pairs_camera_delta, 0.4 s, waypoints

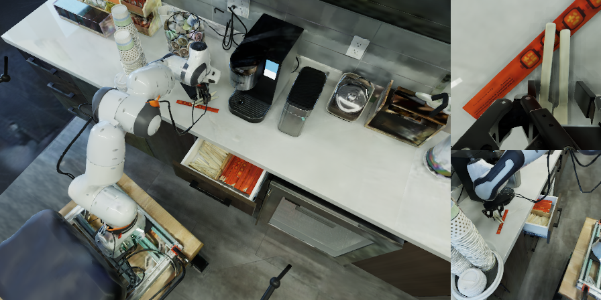R -112 -260 1471, -1 48 88, -49 -77 42, 47. Camera 1198, 1 -46 -89

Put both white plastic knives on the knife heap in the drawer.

position x=-1 y=+2 z=+2 rotation rx=+1.0 ry=-0.2 rz=-1.0 grip=-40
